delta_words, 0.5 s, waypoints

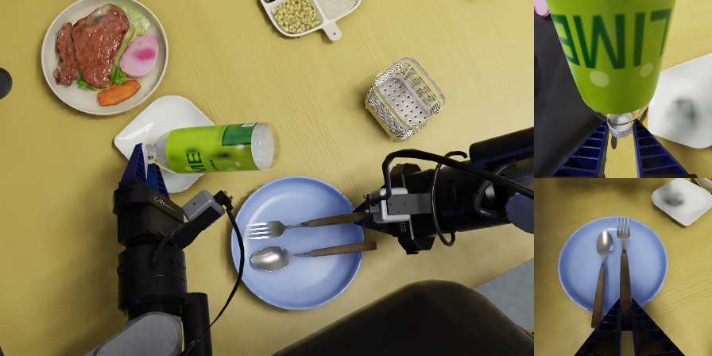R 136 924 106, -71 70 -9, -12 0 99, 14. L -172 875 191, -8 30 95, 42 88 -24, 29. Camera 1008, 0 98 18, 100 0 0

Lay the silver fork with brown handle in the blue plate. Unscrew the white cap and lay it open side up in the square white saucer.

R right 1 down 19 near 1 tipaway 0 close 14 L left 1 down 13 near 2 tipnear 8 ccw 6 tipright 10 close 29
